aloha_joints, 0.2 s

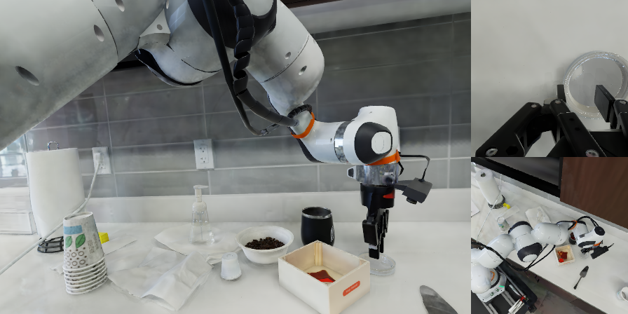R joints -20 51 -9 -79 8 127 -105, 646 -326 31, -4 1 -100, -96 27 4, 34. Camera -15 -303 346, 88 46 -11, 45 -89 -7
[-0.350, 0.892, -0.153, -1.374, 0.147, 2.219, -1.838, 0.40]

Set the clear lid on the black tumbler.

[-0.363, 0.917, -0.143, -1.356, 0.158, 2.256, -1.857, 0.40]
